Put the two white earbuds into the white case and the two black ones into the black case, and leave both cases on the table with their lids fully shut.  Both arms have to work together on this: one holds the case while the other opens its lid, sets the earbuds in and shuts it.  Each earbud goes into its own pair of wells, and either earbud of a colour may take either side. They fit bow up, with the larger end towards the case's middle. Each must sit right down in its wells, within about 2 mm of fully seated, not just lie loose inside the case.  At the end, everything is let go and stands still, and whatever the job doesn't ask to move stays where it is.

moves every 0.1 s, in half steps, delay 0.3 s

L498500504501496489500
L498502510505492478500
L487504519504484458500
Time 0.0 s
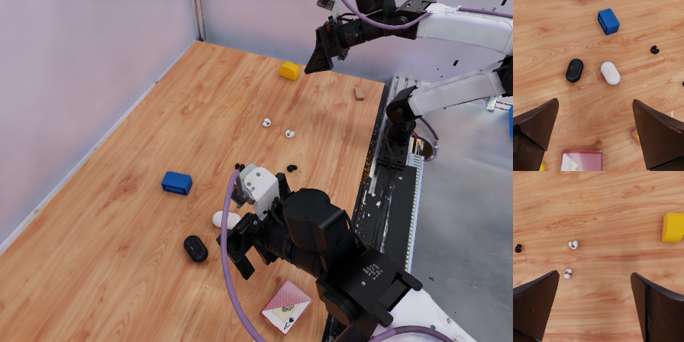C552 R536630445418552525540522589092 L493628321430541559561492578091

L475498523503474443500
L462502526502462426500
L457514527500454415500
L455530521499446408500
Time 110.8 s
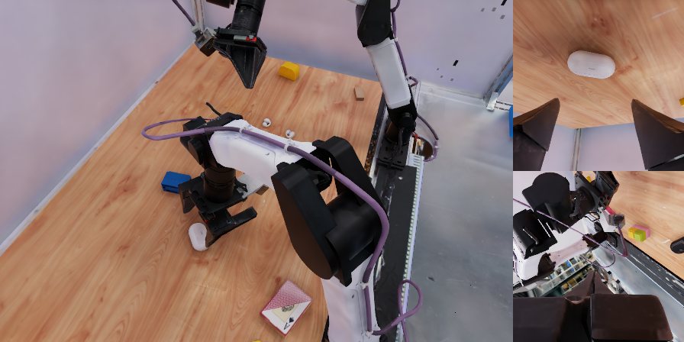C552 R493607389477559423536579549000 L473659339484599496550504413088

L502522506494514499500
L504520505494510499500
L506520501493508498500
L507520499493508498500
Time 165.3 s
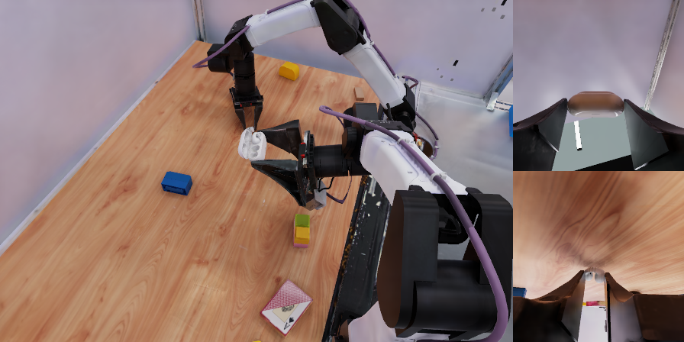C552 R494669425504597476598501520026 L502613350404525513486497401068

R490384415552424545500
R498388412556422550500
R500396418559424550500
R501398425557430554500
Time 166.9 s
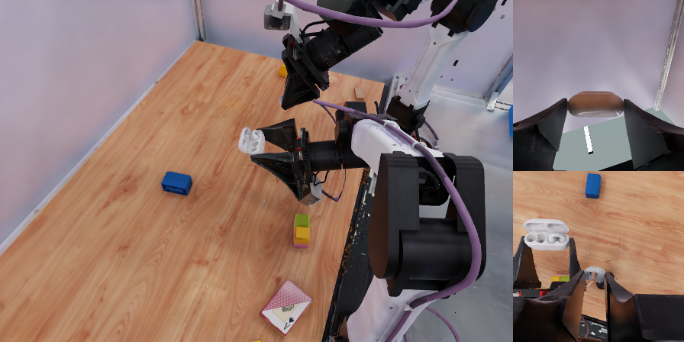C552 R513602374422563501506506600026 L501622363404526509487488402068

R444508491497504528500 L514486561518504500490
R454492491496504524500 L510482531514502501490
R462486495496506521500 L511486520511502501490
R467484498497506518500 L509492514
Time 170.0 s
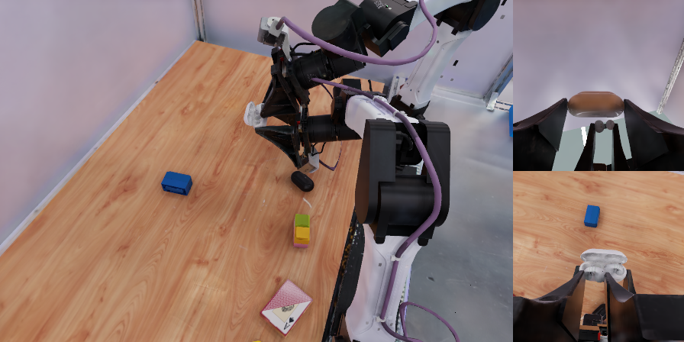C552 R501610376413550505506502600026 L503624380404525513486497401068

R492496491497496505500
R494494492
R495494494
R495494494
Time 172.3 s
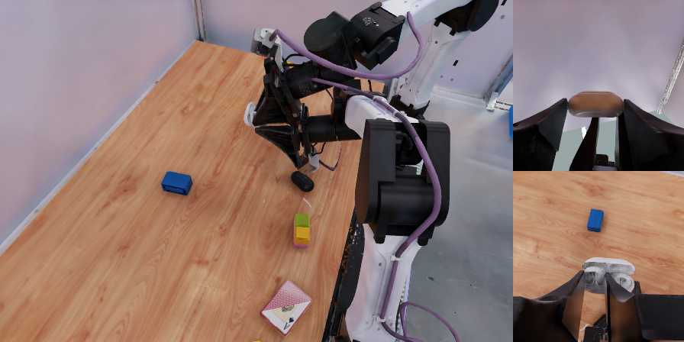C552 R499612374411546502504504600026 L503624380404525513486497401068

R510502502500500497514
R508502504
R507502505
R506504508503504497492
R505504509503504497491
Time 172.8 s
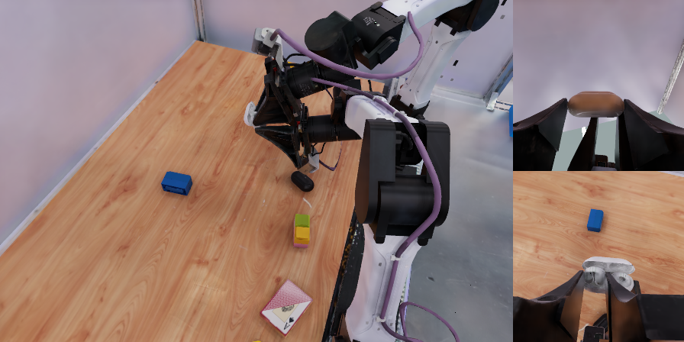C552 R499612373411546500503505600038 L503624380404525513486496401068

R504504507503504497493
R502502506
R501502504
R501502504
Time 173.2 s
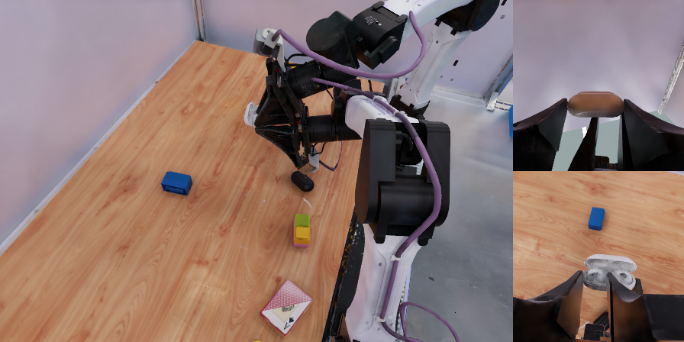C552 R500612374412547501503504600031 L503624380404525513486496401068

R501500504
R501502504
R499496506
R498492507
R504476507
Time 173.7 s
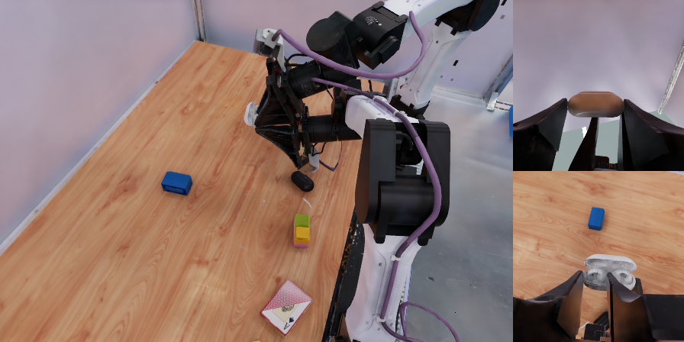C552 R500612374412547501504504600031 L503624380404525513486496401068

R509460505
R517452502
R523448499 L496502495
R515454493495498507500 L496502495
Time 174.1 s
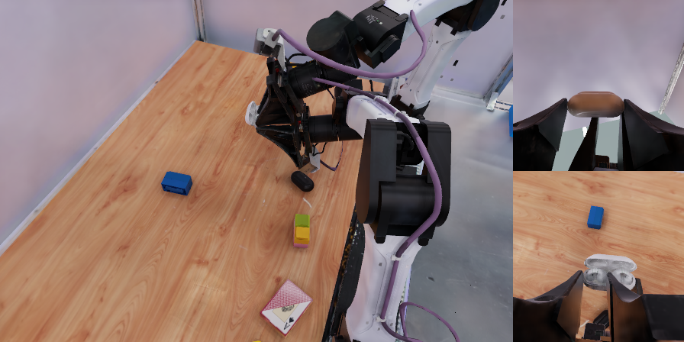C552 R501612374413549502504503600031 L504624381404525514485497401068

R504456486492496509500 L497502497
R494460479489494512500
R488462476489494512500
R487462475487494513500
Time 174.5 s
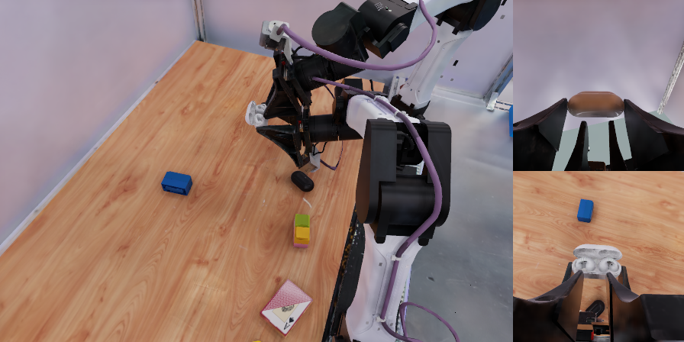C552 R505610378415551507507498600030 L504624380404525513486497401068

R487462475487494513500
R488464476487494513500
R488470479489496512500
R489480483491496508500
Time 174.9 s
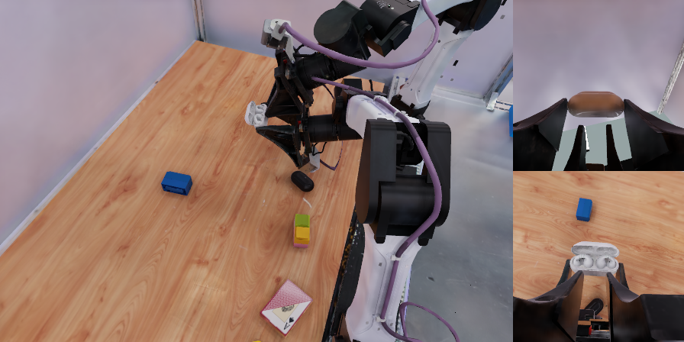C552 R505608377414551507507498600030 L504624380404525513486497401068

R494488487494496505500
R496496493
R499502496
R502506499
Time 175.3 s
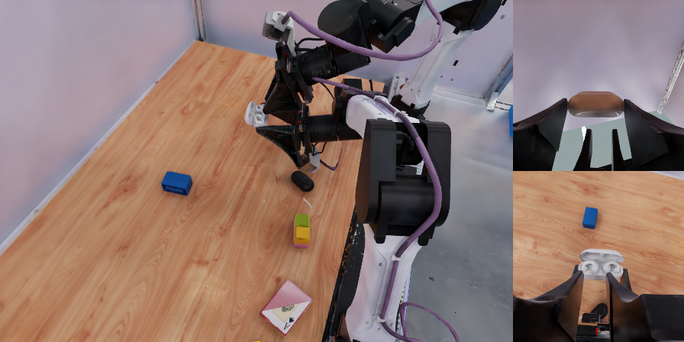C552 R504605375412547504506502600030 L504624380404525513486497401068

R503506500
R501506502
R501506502
R501506502
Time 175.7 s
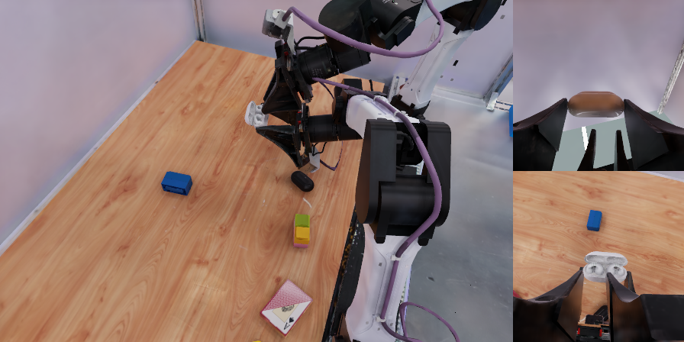C552 R503604375411546502505504600030 L504624380404525513486497401068

R501506502
R501506502
R501506502
R501506502
R501506486480490485500
R502508467462480472500
R497502477441478456493
R488494494429480442493
R489506506425480430488
R501518504422476424493
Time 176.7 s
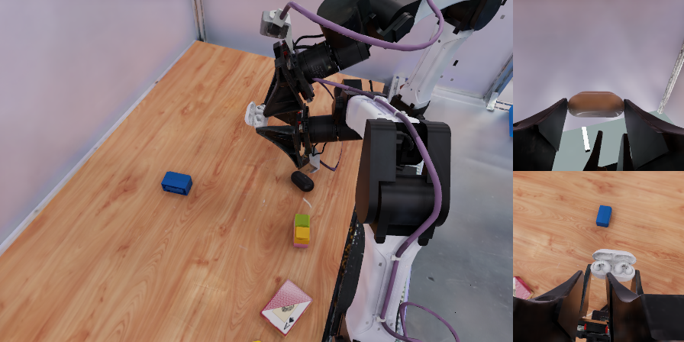C552 R503603372415552490499517598028 L504624380404525513486497401068

R514530499420472421489
R521530494417470420493
R519522498416474422491
R514514501415476425500
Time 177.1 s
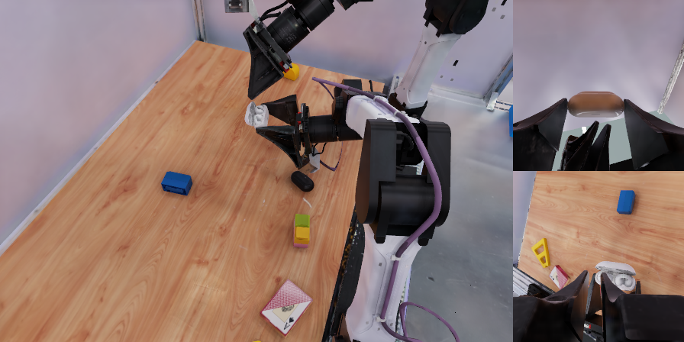C552 R495602379432565467506550586016 L504624380404525513486497401068

R507518505425482430491
R501522507431486435495
R493532498450490451500
R485536491464492465500
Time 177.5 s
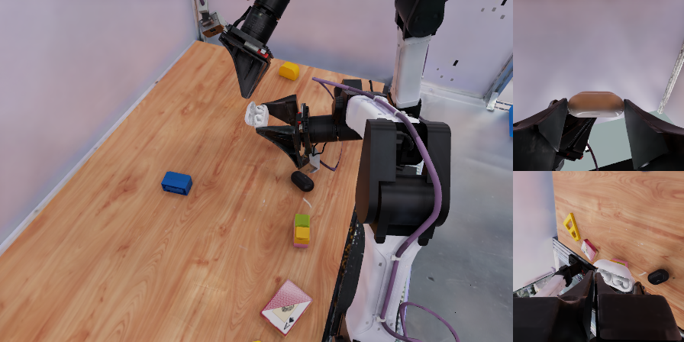C552 R491607384457566439521573565000 L504624380404525513486497401068

R494538487478492479500
R501534489483494488500
R511530491487496493500
R515532493488496494500
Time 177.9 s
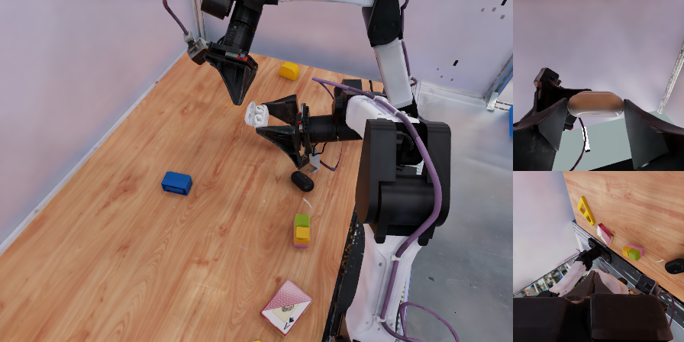C552 R486615384471562427534578553000 L504624380404525513486497401068

R518512493490498498500
R521486494491498502500
R528468493491498505500
R535462495491498505500
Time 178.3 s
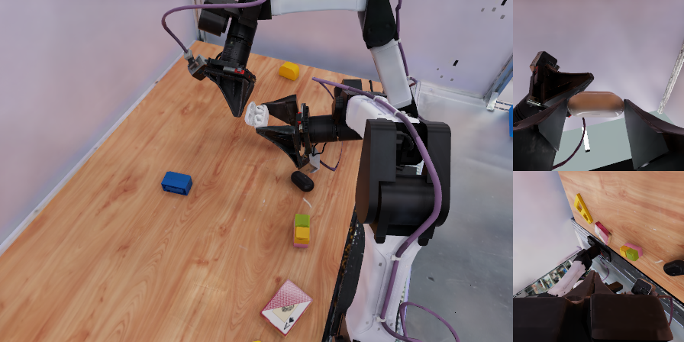C552 R487623384474562426538577552000 L504624380404525513486497401068

R537464495491498502500
R536470494492496499500
R531478493492496499500
R532482495492496496500
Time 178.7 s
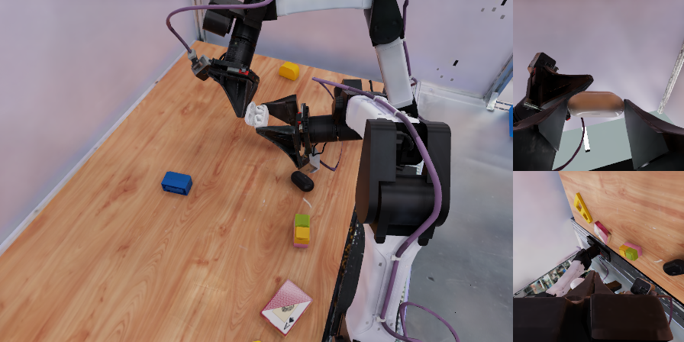C552 R490621384472562426536578551000 L504624380404525513486497401068

R530486496491498495500
R527484496491498495500
R525486495491496495500
R522486495491496495500
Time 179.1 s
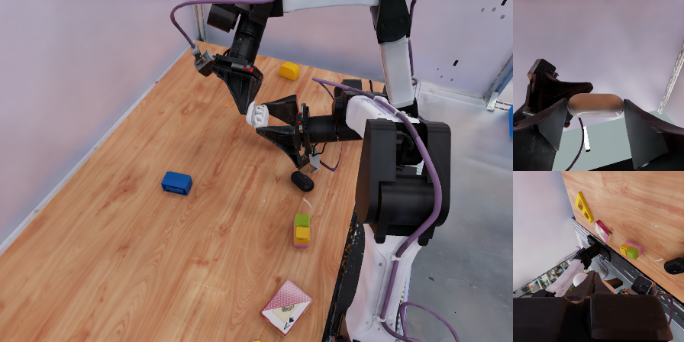C552 R491619384471561426534579552000 L504624380404525513486496401068

R522486495491496495500
R522488495492496494500
R521488494492496494500
R519490495492498494500
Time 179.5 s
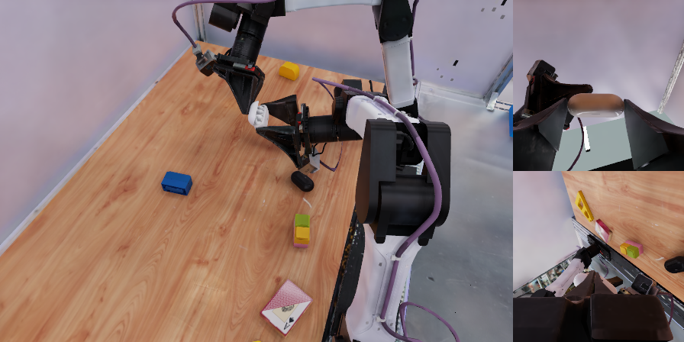C552 R492619384471561426534579551000 L504624380404525513486496401068

R515494496496498495500
R509496498
hold
hold
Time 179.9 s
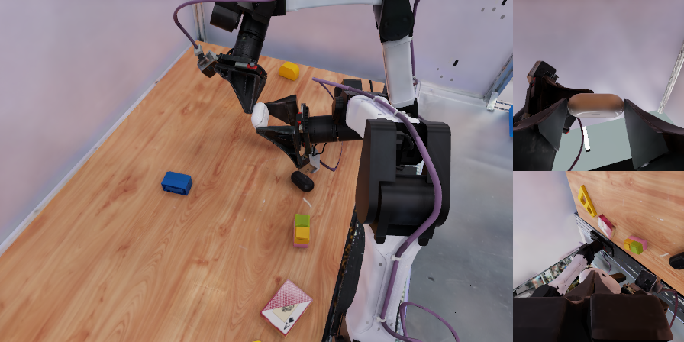C552 R494617383473559424535580549000 L504624380404525513486496401068

hold
R500494503500498500500
R497488505500498503500 L500502500
R495472517 L497510503502500493490
R492460528 L495520504504500486490
R487454557501506502500 L479544506509496470490
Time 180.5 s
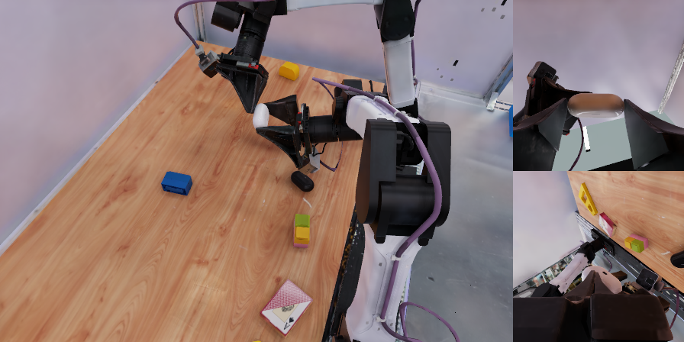C552 R494617383473559424535580549000 L504624380404525513486496401068

R479464585502512499500 L466566509512492454490
R476490620502524493500 L448594509517482435490
R476504641502530493500 L438620507516474422490
R480518640502534493500 L442640496516466409490
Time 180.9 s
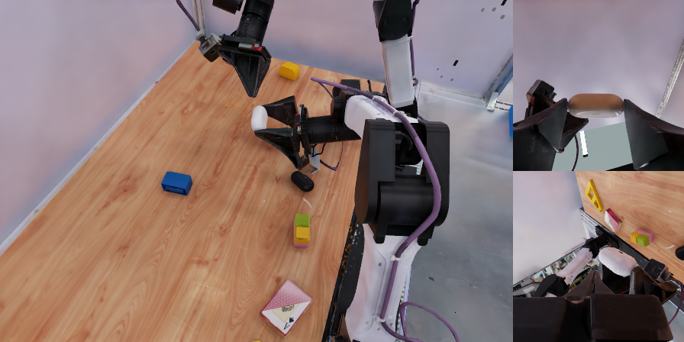C552 R494606388471557423534581547000 L501626380406532512487501401068

R479520633502532496500 L453648484517460404490
R481520600503524500500 L473642473517454401490
R481520575503516500500 L491632466520448401490
R480520545504508502500 L505618462518444405490
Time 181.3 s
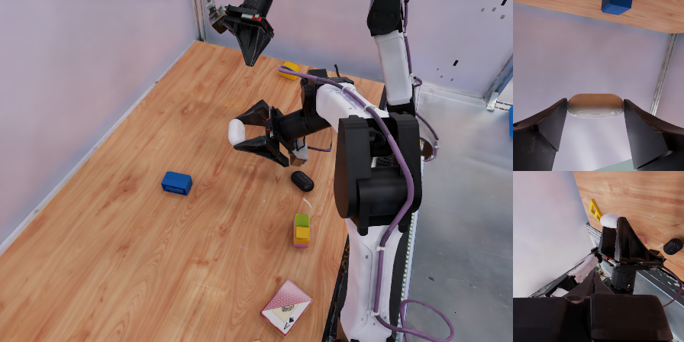C552 R494604410459558430545580539000 L489639380422562503507514401068

R479518525 L516608459515442408490
R480520516 L521598462512448420490
R479520515 L526594466508454431490
R479520515 L533592473504466448490
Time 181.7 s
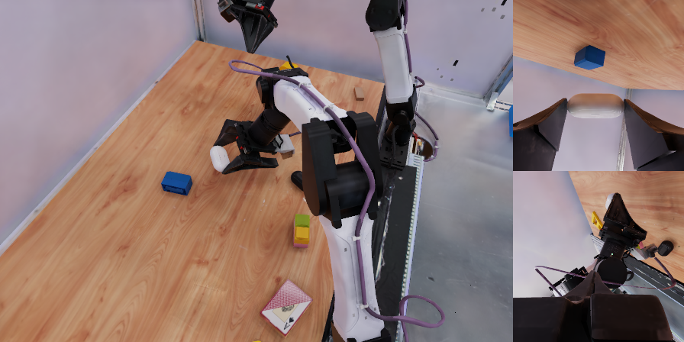C552 R494604418455558432549580536000 L481653376453588495539516410068

R479520515 L534588488503478459490
R479518515 L531578500503488472490
R483512514 L528570503502494480490
R488504510504500505500 L524560504500496484490
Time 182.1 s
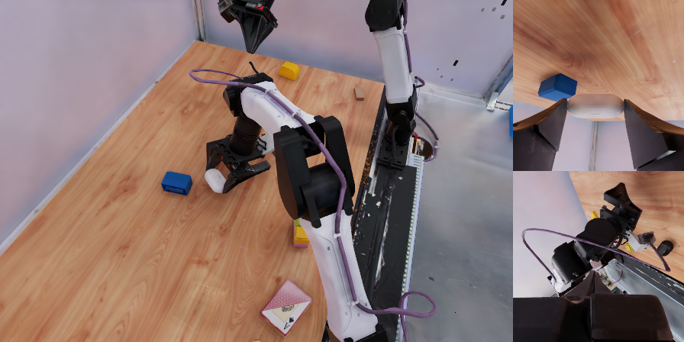C552 R494605418455558432549579536000 L480663370476597491560508420068

R494500508504502505500 L518550506500496487490
R497500505 L516540507501498489505
L515534506501498489500
L515528506502498490500
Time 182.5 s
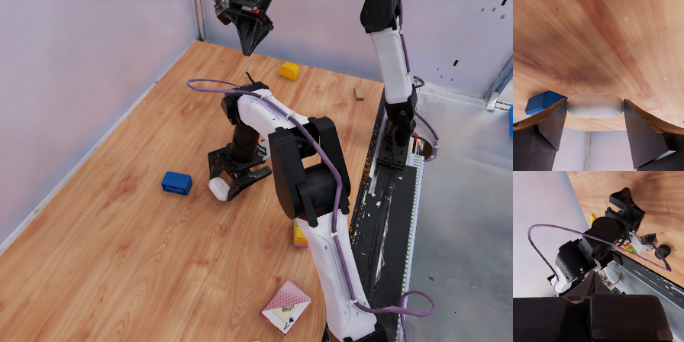C552 R491607419454558433548580537000 L482668370480598490561505421068

R504502499 L517528505501498489500
R506502498 L517528505501498489500
R506502498 L515526503500500490514
R504502499 L511520501499500493509
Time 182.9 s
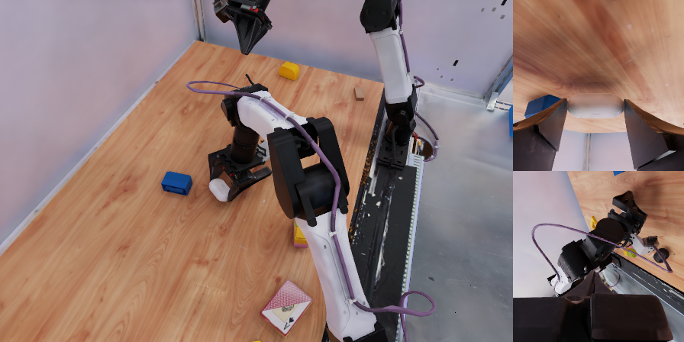C552 R491607420453558433547580537000 L482670370481598491562505422068

R504498499 L506510501500500497506
R504496499 L504504499
R504494499
R503494497
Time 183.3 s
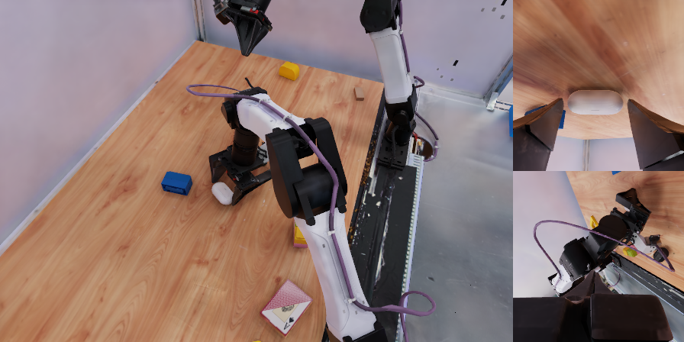C552 R491608420454558433548580537000 L483673370485598491562502422077

R502492499 L500494503
R502494499 L500494503500500500508
L500494503500500500508
L498494501500500500506
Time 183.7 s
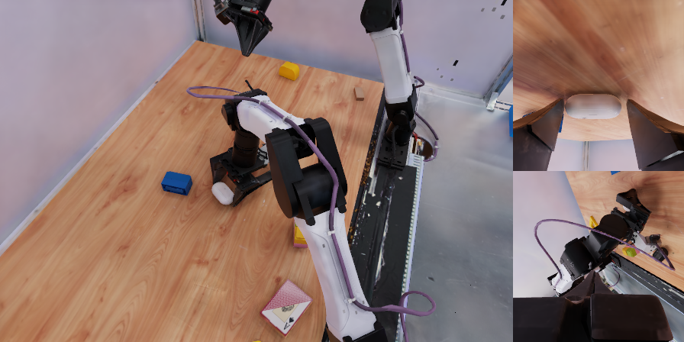C552 R491607420454559433548580537000 L484673370485598491563502422077

L498494504
L498494504
L500496503
hold
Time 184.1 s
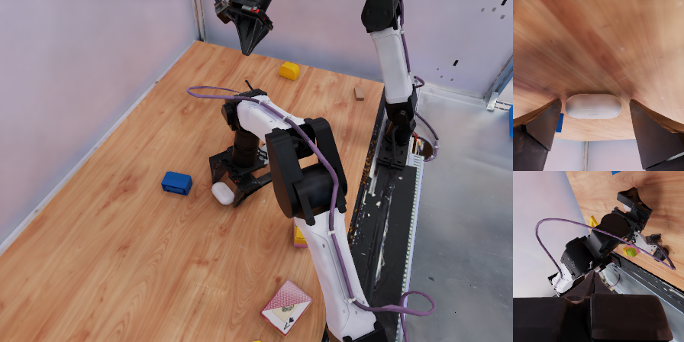C552 R491607420454559434548580537000 L484673370485598491563502422084

L502502496
L502502496
L500502497
hold
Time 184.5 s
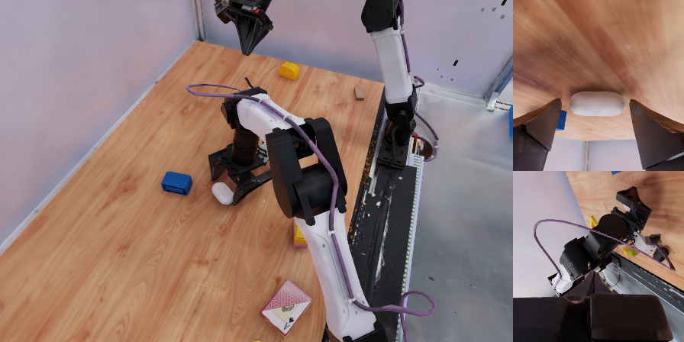C552 R491607420454559434548580537000 L483672371484598492563503422084

hold
hold
hold
hold
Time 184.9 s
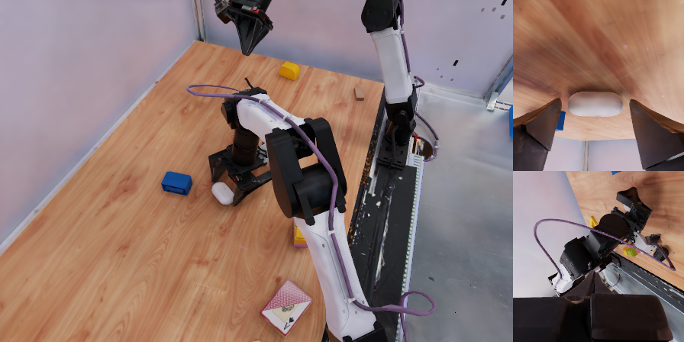C552 R491607420454559434548580537000 L483673370485598491563502422084

R500500500500498500514 L500492500
R500500500500498500507 L500486500
R500500500500498500516 L500466500
R500502500500500500508 L500450500
R500504500500500500526 L500422500
R498504501500500500519 L502402496
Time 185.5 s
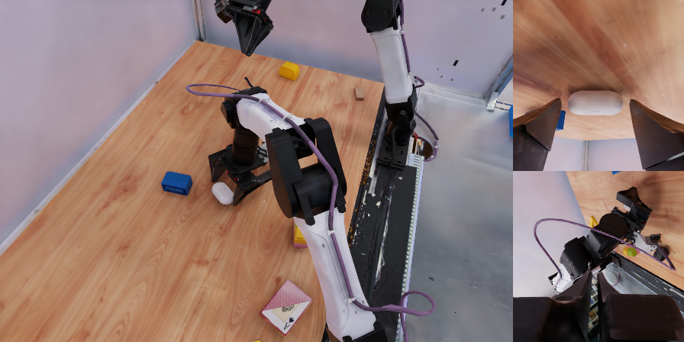C552 R491606419454559434548580537012 L483670371485598491563503422084

R498504501500500500530 L504396492
R500504500500500500519 L507402484
R500504500500500500525 L513434474491500495500
R500504500500500500514 L513460471488500494500
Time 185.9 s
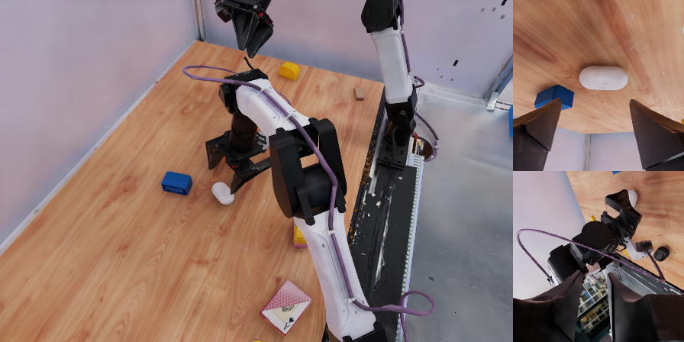C552 R491606419454559434548580537045 L482655374483598496562508422084

R500504500500500500514 L513486471488500494500
R498504501500500500506 L508496481491500495500
L506502488493500498500
L502502493
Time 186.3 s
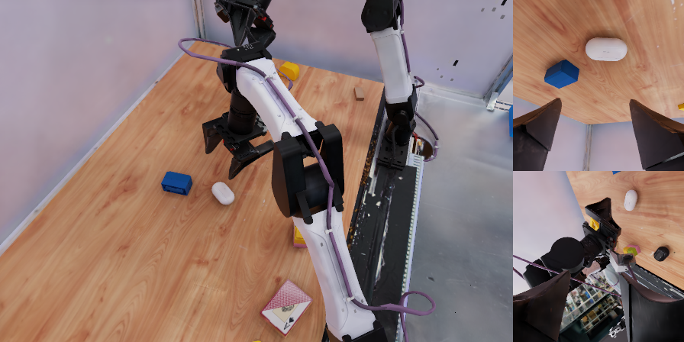C552 R492606419454559433548580537065 L483647372483598494562506422084

L502502496
hold
hold
hold
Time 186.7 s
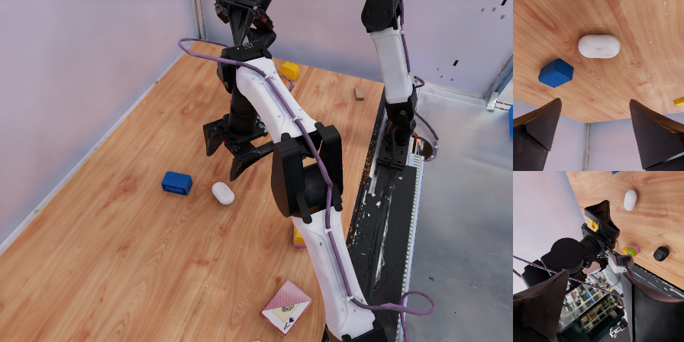C552 R491607420454559434548580537069 L483647371485598492563503422084

hold
hold
hold
hold
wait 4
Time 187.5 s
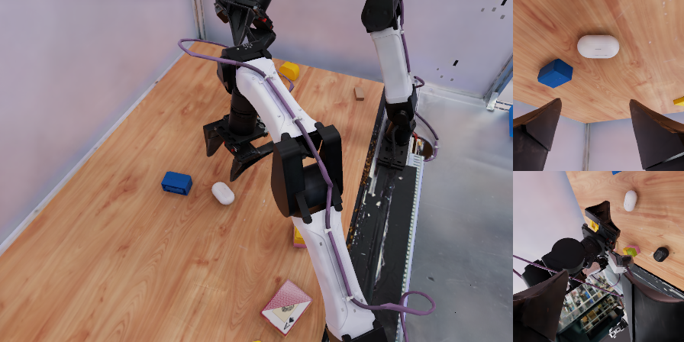C552 R491607420454559434548580537069 L483648371485598491563503422084

hold
hold
hold
hold
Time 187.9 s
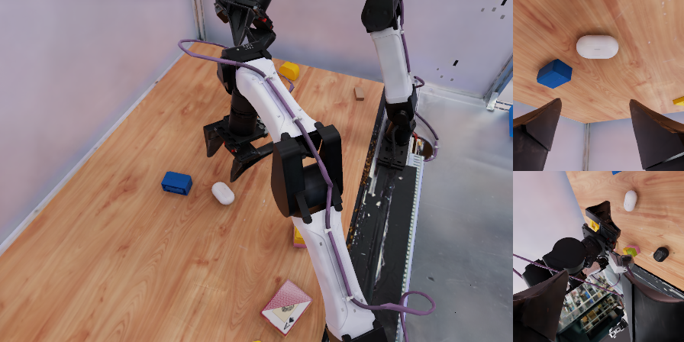C552 R491607420454559434548580537069 L483648371485598491563502422084

done
